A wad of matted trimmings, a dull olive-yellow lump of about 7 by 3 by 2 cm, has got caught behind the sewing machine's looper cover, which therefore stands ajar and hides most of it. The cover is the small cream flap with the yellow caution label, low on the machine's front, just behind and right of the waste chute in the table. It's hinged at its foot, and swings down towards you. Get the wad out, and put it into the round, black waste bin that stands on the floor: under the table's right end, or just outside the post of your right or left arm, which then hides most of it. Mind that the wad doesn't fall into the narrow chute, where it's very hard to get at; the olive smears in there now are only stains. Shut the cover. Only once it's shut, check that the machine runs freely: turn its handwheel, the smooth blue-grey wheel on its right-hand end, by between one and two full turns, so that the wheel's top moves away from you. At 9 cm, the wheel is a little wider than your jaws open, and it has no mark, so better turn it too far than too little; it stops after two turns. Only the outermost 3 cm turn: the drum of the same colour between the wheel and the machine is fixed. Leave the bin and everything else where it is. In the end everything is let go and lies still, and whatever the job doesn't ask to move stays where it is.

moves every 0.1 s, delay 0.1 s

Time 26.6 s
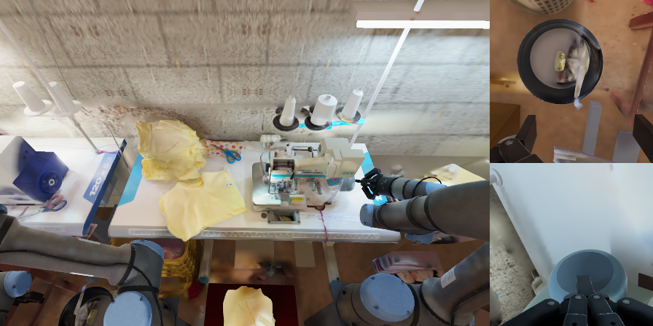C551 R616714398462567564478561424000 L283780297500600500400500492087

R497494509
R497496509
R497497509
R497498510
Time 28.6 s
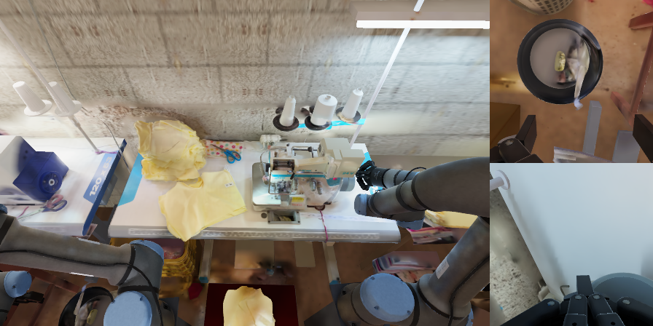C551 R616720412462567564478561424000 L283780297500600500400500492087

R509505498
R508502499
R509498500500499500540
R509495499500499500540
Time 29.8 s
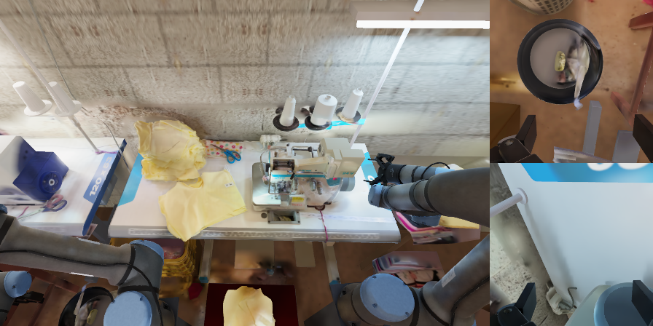C551 R629711411461567564479561423087 L283780297500600500400500492087

R504478500
R502490500
R500501499
R499501499
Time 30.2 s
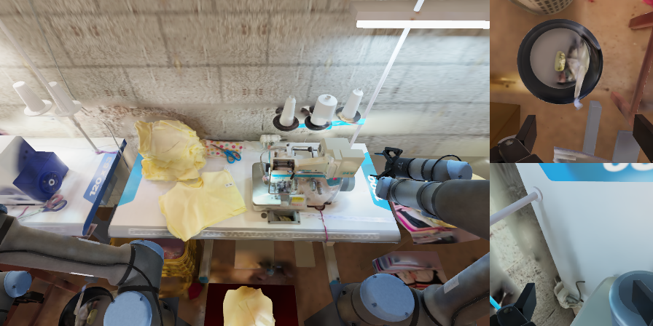C551 R631704411461566564479561424087 L283780297500600500400500492087

R500500500
hold
hold
hold
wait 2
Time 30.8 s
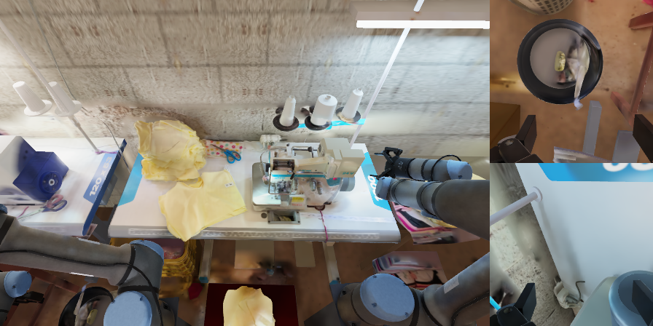C551 R631704411461566564479561424087 L283780297500600500400500492087

hold
hold
hold
hold
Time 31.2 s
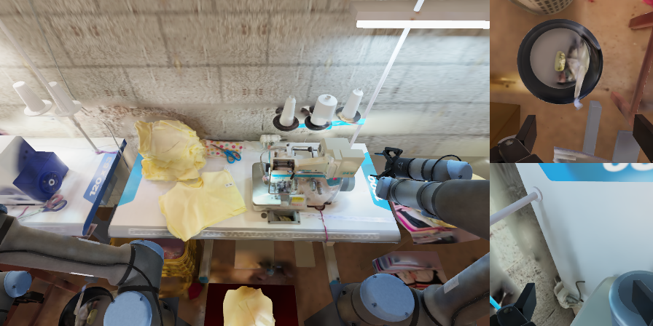C551 R631703411461566564479561424087 L283780297500600500400500492087

hold
hold
hold
hold
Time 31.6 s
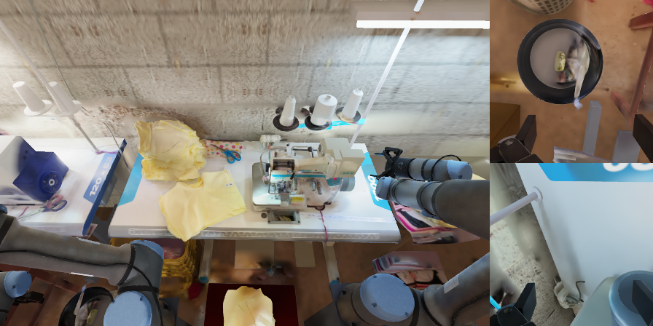C551 R631703411461566564479561424087 L283780297500600500400500492087

hold
hold
hold
hold
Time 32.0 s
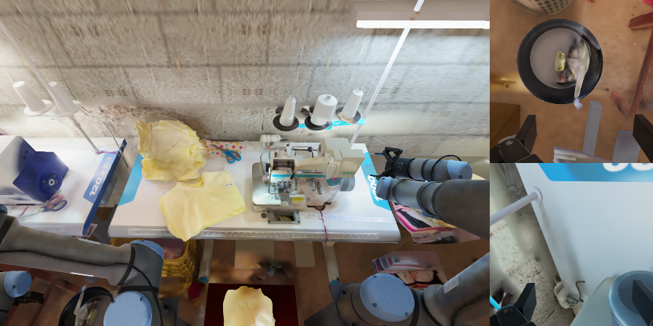C551 R631703411461566564479561424087 L283780297500600500400500492087

done
